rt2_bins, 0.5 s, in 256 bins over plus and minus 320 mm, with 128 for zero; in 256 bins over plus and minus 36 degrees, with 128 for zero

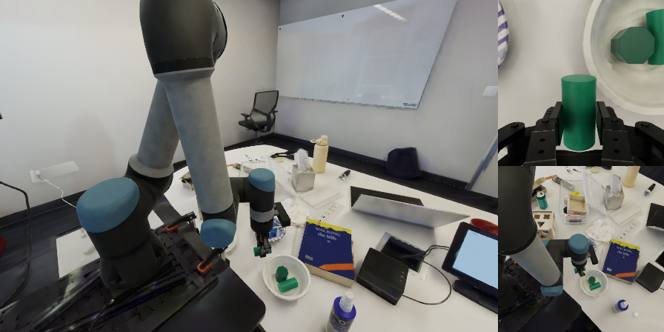R 332 -161 103, 0 0 -100, -55 -83 0, 27. Camera -24 -466 663, 63 63 -45, 70 -71 -2

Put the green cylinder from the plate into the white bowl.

0 125 106 130 128 129 124 255
